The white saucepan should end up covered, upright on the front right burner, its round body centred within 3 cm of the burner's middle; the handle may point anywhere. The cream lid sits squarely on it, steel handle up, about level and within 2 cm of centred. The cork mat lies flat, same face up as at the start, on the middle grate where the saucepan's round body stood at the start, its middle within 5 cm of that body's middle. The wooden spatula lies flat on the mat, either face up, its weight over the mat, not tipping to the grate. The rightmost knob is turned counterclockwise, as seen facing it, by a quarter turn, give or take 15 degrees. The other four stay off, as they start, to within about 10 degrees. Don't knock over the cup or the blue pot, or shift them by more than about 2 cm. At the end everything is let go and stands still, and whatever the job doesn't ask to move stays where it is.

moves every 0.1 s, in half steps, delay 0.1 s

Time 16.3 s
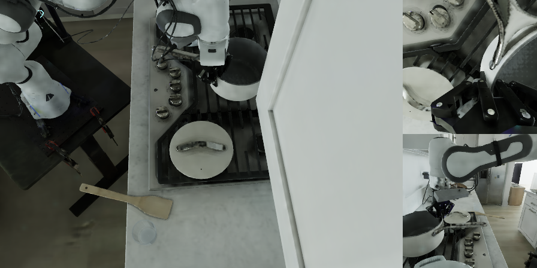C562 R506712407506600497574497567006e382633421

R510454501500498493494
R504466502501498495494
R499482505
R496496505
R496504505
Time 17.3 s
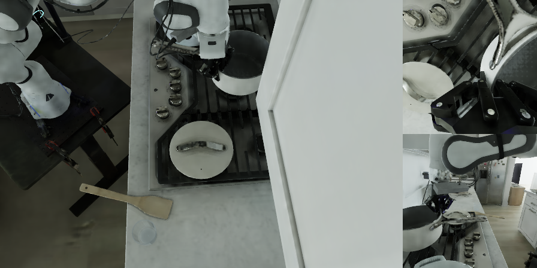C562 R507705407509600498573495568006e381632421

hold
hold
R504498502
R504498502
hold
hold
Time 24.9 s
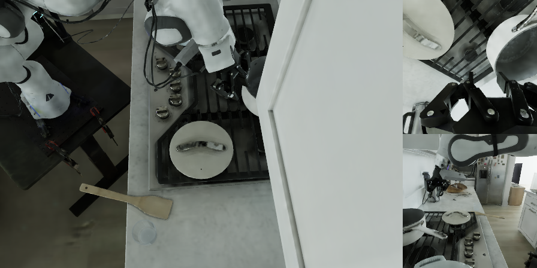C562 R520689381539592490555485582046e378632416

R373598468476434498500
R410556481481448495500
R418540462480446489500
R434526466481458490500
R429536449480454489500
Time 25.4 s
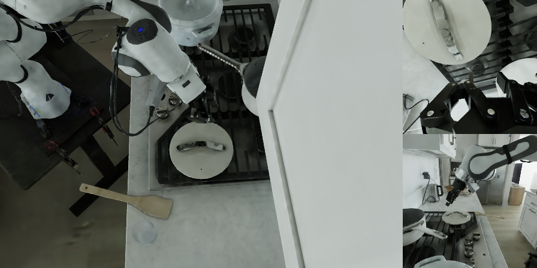C562 R502703372545589496521493597046e364625417

R442532460483462491500
R445552453486466492500
R446568446487472494500
R456566456491480496500
R469556467492488498500
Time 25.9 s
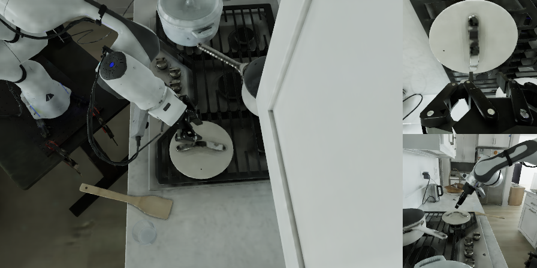C562 R491713360551586500501499600046e360624417

R488534484493492500500
R501518497495492499500
R504508502495492499500
R505504501495494499500
R505504501495494499500
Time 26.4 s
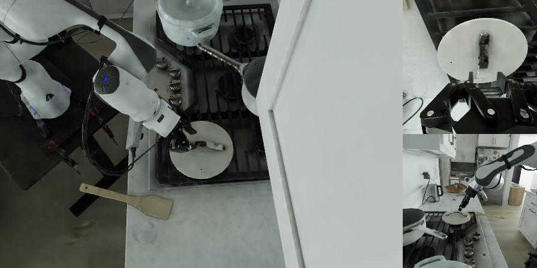C562 R489717358550586500500500600046e361624416

R503504501496494498500
R503506501
R502504499
hold
hold
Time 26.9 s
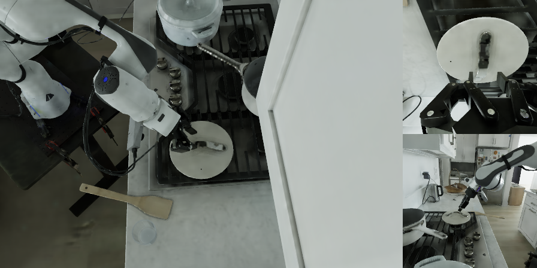C562 R489718358551586499497502600046e361624415

hold
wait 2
R504504500
R509508499
R512510500
R515512498
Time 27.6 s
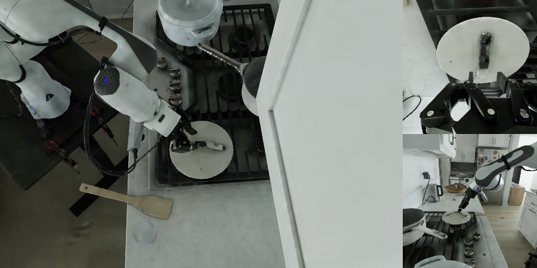C562 R489718358551586500497502600046e361624415

R517512497
R519510496
R521510497498498501500
R523510496
R523508496
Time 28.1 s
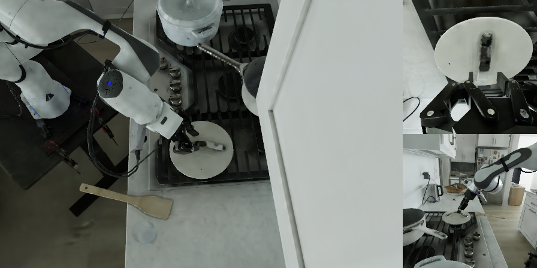C562 R491721358552586500497502600046e363625414

R523510496
R525510495498496501500
R523510496
R525512495
R525512495
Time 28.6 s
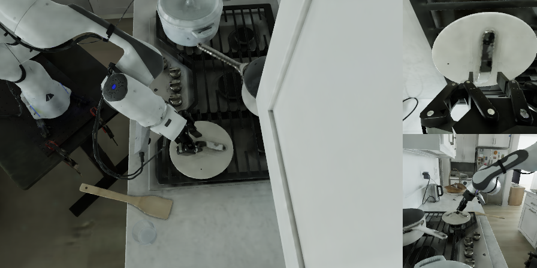C562 R493723358552586501496502600046e365626412

R523510496
R519512496
R516514495
R511514496
R511516496
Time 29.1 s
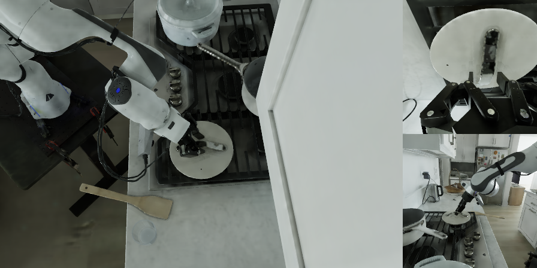C562 R495725358552585501496501600046e366628410

R510516497
R511514498
R509516499
R509516499
R509514499
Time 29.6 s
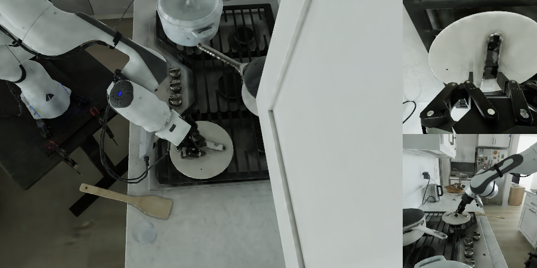C562 R495728358552586501496501600046e368628409

R506516499
R506518499
R504520500
R500500500500500500500
hold
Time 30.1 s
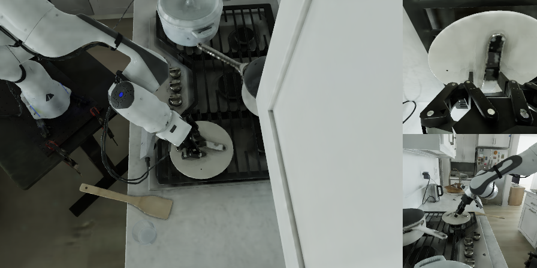C562 R496729357552585500496502600046e368629408

hold
hold
R500496500500500500489
R500492500500500500489
R500494500500500500460
R498494501500500500465
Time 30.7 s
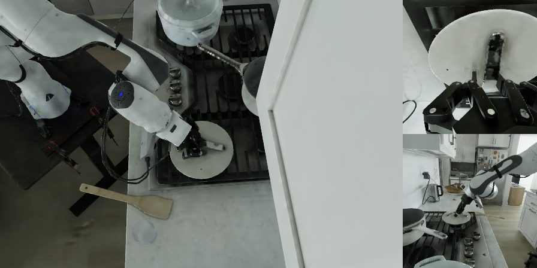C562 R496729357553585500496502600033e368629408

R498496501500500500468
R497496499501500502478
R497496499501500502480
R497496499501500502480
R497496499501500502480
R497496499
R497496499
R497496499
R497496499
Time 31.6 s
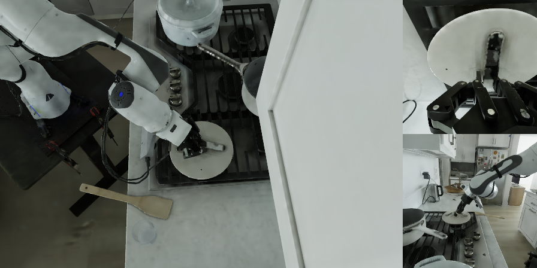C562 R496728357553585500496502600020e368629409

R497482499
R498468501
R507426508
R517384513
R538342529
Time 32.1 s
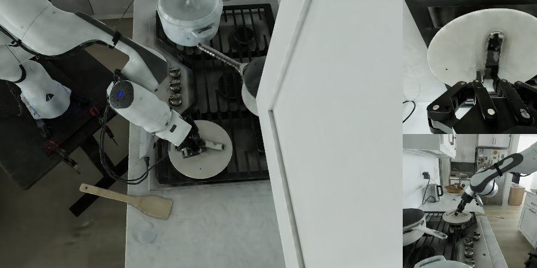C562 R496723358551586502495500600020e367628410

R553318543
R580330567
R601352582
R626406598
R646450607
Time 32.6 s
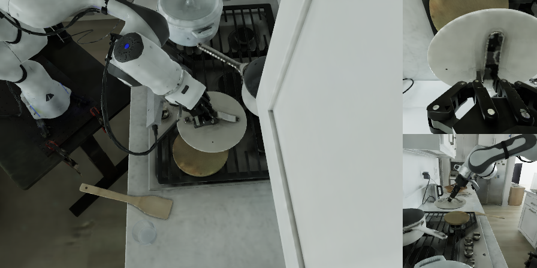C562 R507694371551586501495502600020e367626415

R663486609
R674506609
R680512606
R681510605501504495490
R673508598501504495490
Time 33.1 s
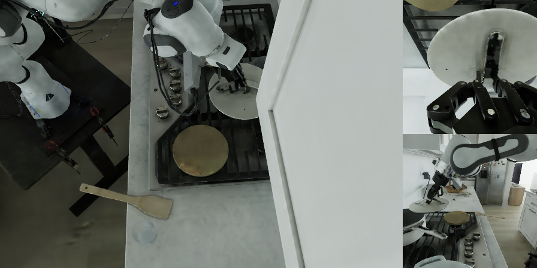C562 R529694392550587501494502600020e379633416

R664506592501504495490
R633502566500504493490
R607500544500504493490
R576496519500504493490
R550490503500504493490
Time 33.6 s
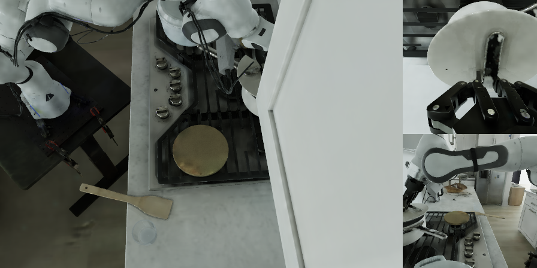C562 R550697408550587501494502600020e397648418

R536488498500504493490
R527488498499504494490
R523488503500504496490
R522490506
R517494506
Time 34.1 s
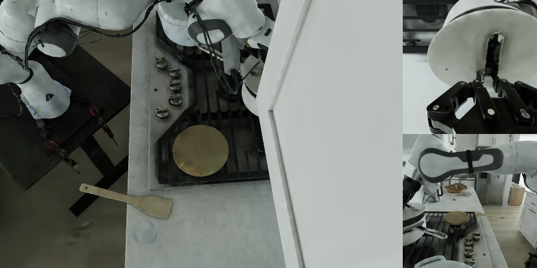C562 R553696407551586501495502600020e401652418

R514500504
R507502500
R503500498
hold
hold
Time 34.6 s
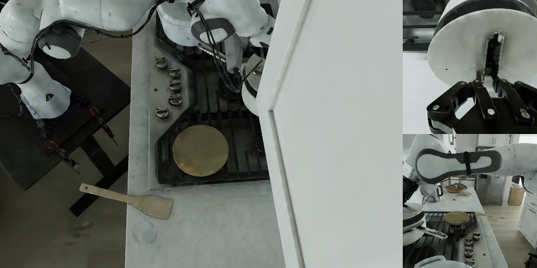C562 R556696408552585501496502600020e402654419

hold
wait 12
R496510500
R495520499
R494528497
R493530495
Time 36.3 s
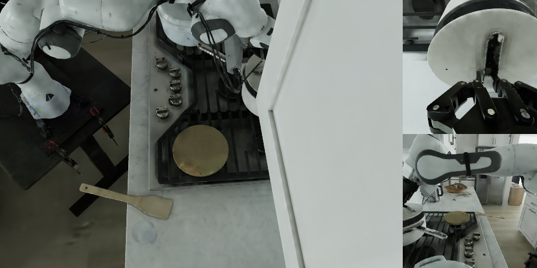C562 R555697408552586501496502600020e402654418

R493528492
R493524492
R493514492
R494506494
R493504495499500498530
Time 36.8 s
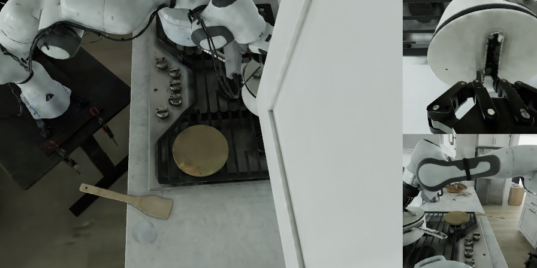C562 R555702408552586501496502600020e402654418

R493504495500500500530
R494504494500500500530
R493510495500500500520
R495514499501500502511
R498516501
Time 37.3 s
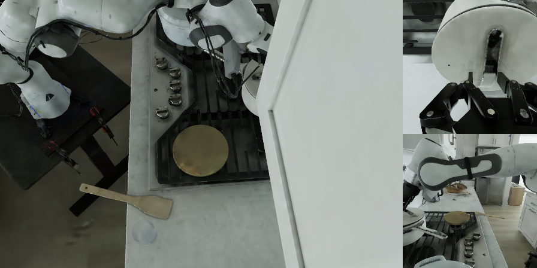C562 R555701407553585500496502600049e401652418

R499510503
R502504503
hold
R504498502
R504498502
R504498502
R504498502
R503498501
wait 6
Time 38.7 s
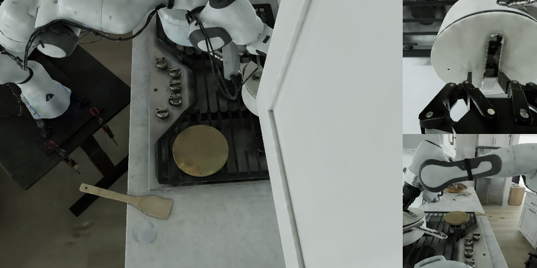C562 R554702407552585500496502600050e400652418

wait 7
R496490500
R488478500
R466448497
R443422494499504503500
R419428473504520507500
R401448453508536514500
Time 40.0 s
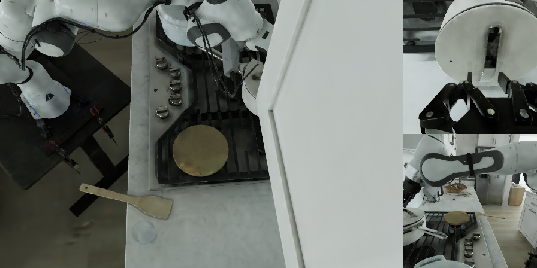C562 R553695406554584501498501600050e399650417

R385490421517560520505
R376524394521580525505
R369544375527596526507
R366550365529604527500
R365548363529608527506
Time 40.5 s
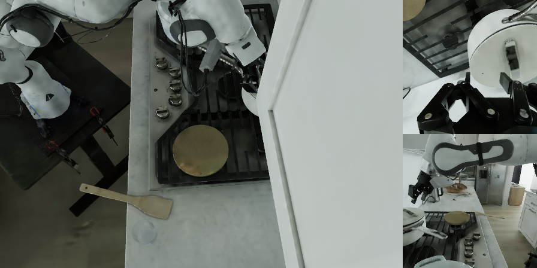C562 R538694389543590492539490591057e391642416

R366544365529610527500
R368540368531610526507
R374538370531610526500
R380538369530608524505
R388540366530606524500
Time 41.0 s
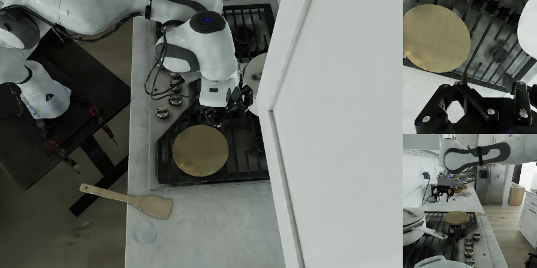C562 R515703362519598489590487542066e389642412

R397554366526592522500
R404568366521578520500
R418576379514554515500
R427576394510536513500
R446558427508520509500
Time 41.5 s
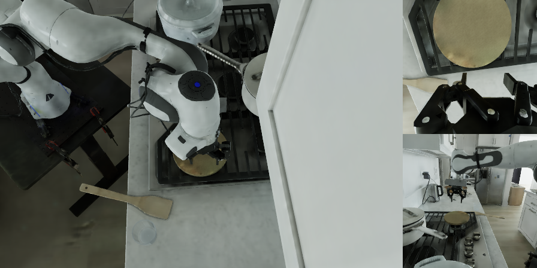C562 R494716335503600498600497492068e390647402

R460540451504512507500
R477516476502508503500
R488502491
R494494497
R494494497
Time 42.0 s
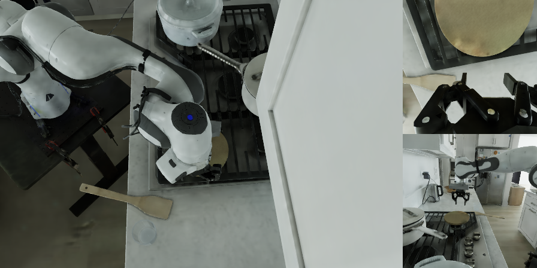C562 R490722329501600500599499487068e391650398

R492496498
R492496498
R492496498
R492496498
R494498501
R495498503
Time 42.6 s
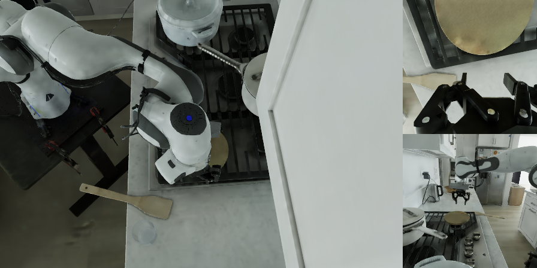C562 R489721328501600500599499486068e390650398

R498498504
R498498504
hold
hold
hold
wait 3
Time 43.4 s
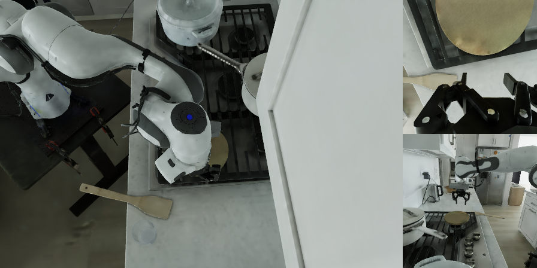C562 R489721328500600500599500486068e391650398

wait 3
R498512501
R498522501
R497544499
R499564498
R502564496
R504560495
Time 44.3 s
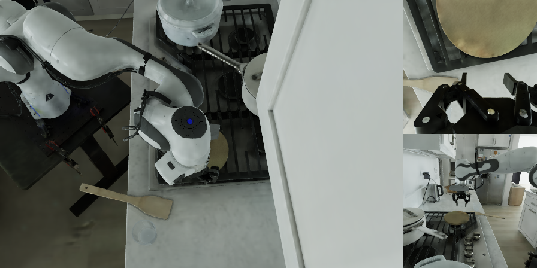C562 R488726329499600501599501485068e391650398

R508548498
R513540502
R514528513
R517520520
R518514536
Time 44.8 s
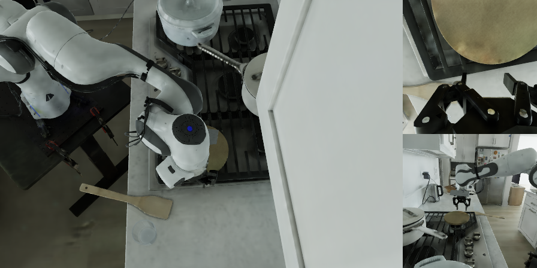C562 R488734330499600501599502486068e391650398

R517506546
R517502569
R517498589
R518498610
R519498623
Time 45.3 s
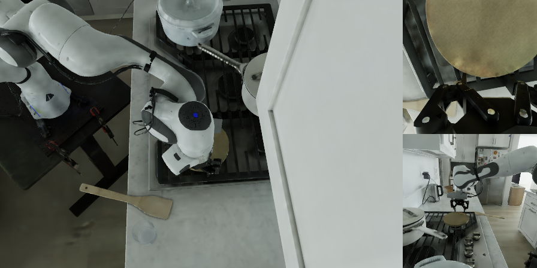C562 R491735341499600502599501485068e390647403

R515500630
R514500628
R511500626
R511500623495498499500
R512500620495498499500
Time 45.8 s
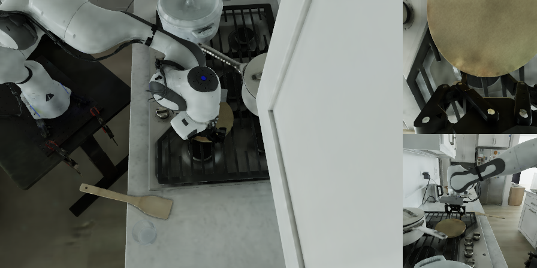C562 R495735369499600503599502485068e388640413

R514500619494498497500
R515500618494500497500
R516500620494500497500
R518500610494500497500
R516500599494498497500
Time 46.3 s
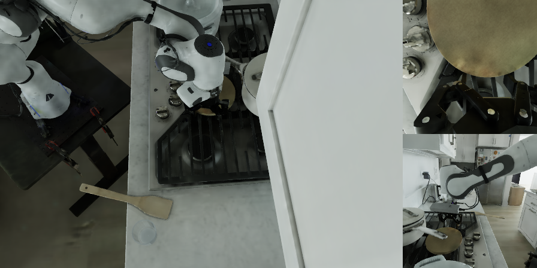C562 R498735392498600503599502485068e386637419

R515500570494498497500
R513500546494498494500
R511498519494498494500
R508498502495500496500
R507498496495500496500
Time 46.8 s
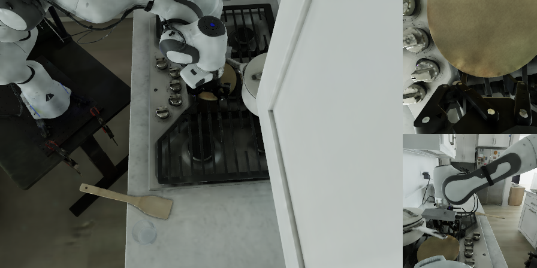C562 R499735405498600503599502485068e386636423

R506498494495498496500
R506500494495498496500
R506498494495498496500
R507500496
R504500500
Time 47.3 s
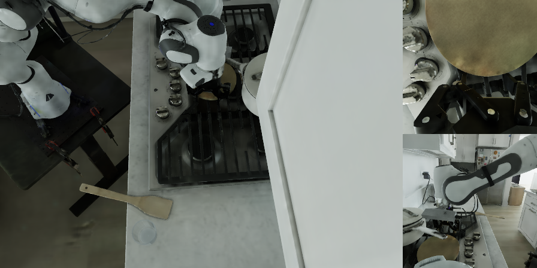C562 R499735404499600501599501486068e386636423

hold
hold
hold
hold
hold
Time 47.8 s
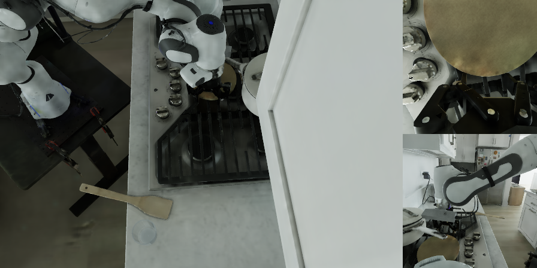C562 R500735404500600500599500486068e385635423

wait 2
R500486496
R498474489
R497434483500492500500
R496400477500484500500
R494358482499466503500
R496330489500452504500
